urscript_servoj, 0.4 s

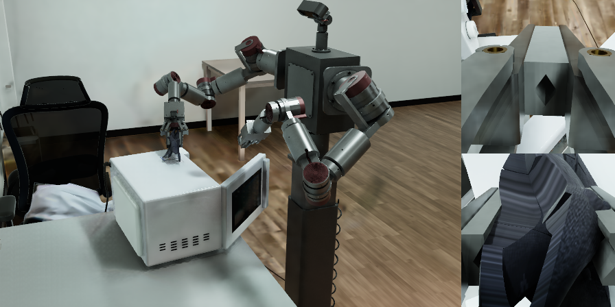R joints 143 -52 -105 -75 88 82 -45, 480 -153 311, 22 80 -56, 96 -27 -1, 37. L joints 37 65 -44 -118 -73 67 6, 268 43 347, -7 -82 -57, -100 9 -1, 0. Camera 941 1739 977, -32 -88 -34, -94 34 0
servoj([2.4892, -0.9152, -1.8311, -1.3017, 1.5414, 1.4275, -0.7770]) # right
rq_move(140) # right
servoj([0.6445, 1.1429, -0.7674, -2.0612, -1.2724, 1.1663, 0.1045]) # left
rq_move(255) # left

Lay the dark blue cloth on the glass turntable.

servoj([2.5027, -0.9106, -1.8300, -1.3007, 1.5441, 1.4363, -0.7720]) # right
rq_move(255) # right
servoj([0.6451, 1.1498, -0.7631, -2.0567, -1.2668, 1.1630, 0.1046]) # left
